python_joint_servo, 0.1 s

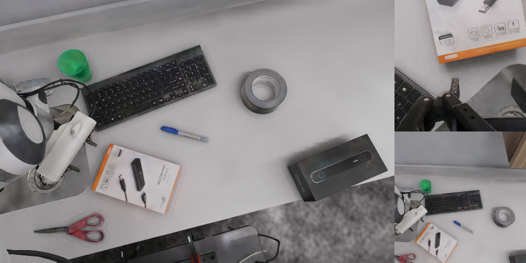R joints 29 8 -15 -126 -7 122 -28, 485 90 70, -17 -18 -97, -72 69 0, 64. Camera 294 -150 758, 25 -7 -97, -26 -97 0
arm.servo_j([0.499, 0.135, -0.267, -2.191, -0.127, 2.123, -0.492])
arm.gripper.move(0.064)

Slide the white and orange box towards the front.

arm.servo_j([0.489, 0.180, -0.268, -2.223, -0.125, 2.201, -0.496])
